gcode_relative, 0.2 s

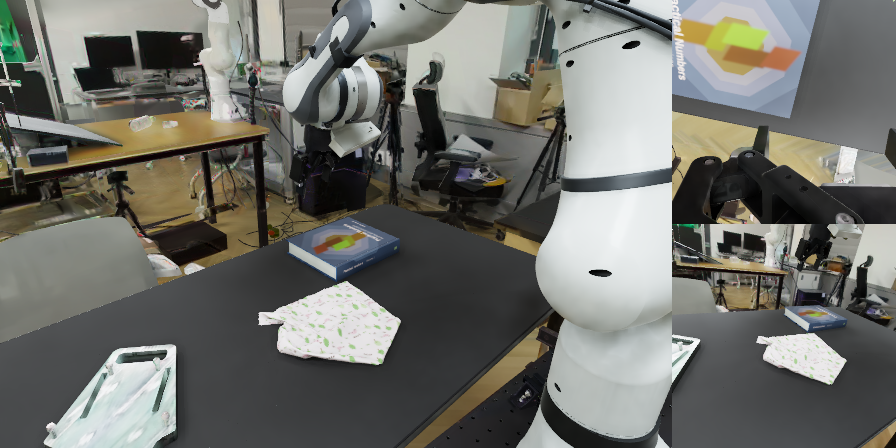R 689 -82 237, 30 -3 -95, -24 96 -10, 86. Camera -120 472 580, 72 -56 -41, -61 -79 0

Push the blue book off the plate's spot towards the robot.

G91 G1 X24.0 Y-1.7 Z-13.3 A-0.1 B-0.6 C2.0 S86.1
